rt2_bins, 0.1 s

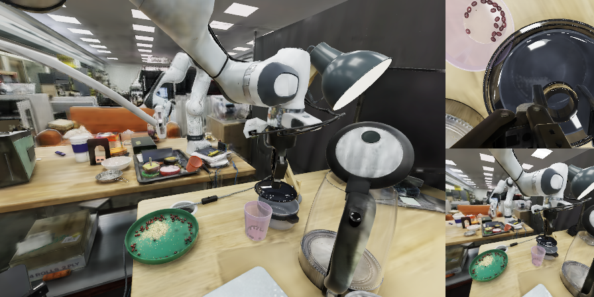R 699 -163 130, 0 1 -100, 86 50 0, 29. Camera 221 -350 384, 74 60 -30, 64 -77 3

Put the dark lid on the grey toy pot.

0 128 128 128 128 128 128 254
